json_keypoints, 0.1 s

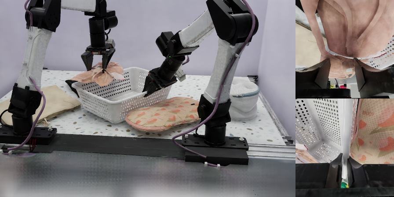R 221 -72 92, 35 45 -82, -52 -64 -57, 11. L 306 131 146, 2 -3 -100, -12 -99 2, 54. Camera -948 -181 547, 92 8 -37, 9 -100 1
{"right": {"points": [179.5, -125.7, 191.3, 229.3, -62.2, 101.2, 213.0, -82.1, 83.6]}, "left": {"points": [303.9, 134.1, 265.7, 301.4, 94.1, 146.6, 310.7, 168.0, 144.9]}}

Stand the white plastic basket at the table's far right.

{"right": {"points": [179.7, -125.5, 193.6, 226.7, -65.5, 100.5, 216.3, -78.2, 89.1]}, "left": {"points": [296.8, 179.7, 276.1, 291.2, 139.6, 157.6, 306.4, 209.8, 154.9]}}
